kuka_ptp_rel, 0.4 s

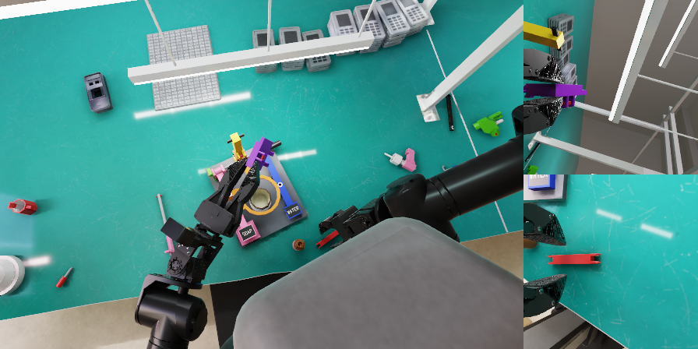R joints -91 -51 135 -141 148 -49 -13, 179 -139 23, -11 24 -97, -93 -37 1, 38. L joints 31 22 -13 -128 26 -1 -20, 368 32 243, 74 -67 8, -67 -70 27, 16. Camera 168 51 861, 27 -6 -96, -21 -98 0

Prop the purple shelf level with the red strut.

R: PTP_REL {A1 1.16, A2 0.90, A3 0.06, A4 0.92, A5 0.64, A6 0.13, A7 0.73}
R: GRIP(0.0)
L: GRIP(0.0)
